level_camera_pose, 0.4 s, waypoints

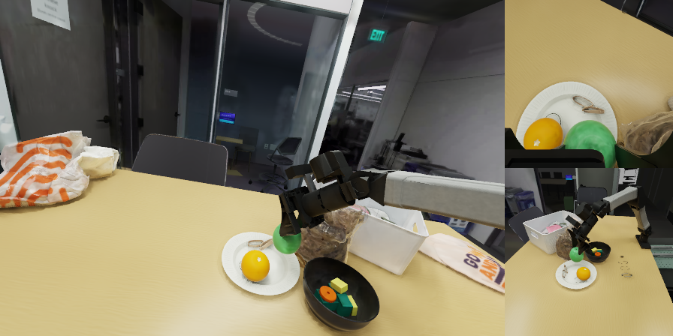R 162 322 466, -45 71 54, 77 0 64, 62. Camera 451, 6 33 94, 99 -17 0
R540581367455571554577500564062

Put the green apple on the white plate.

R538592368459575552578500562022
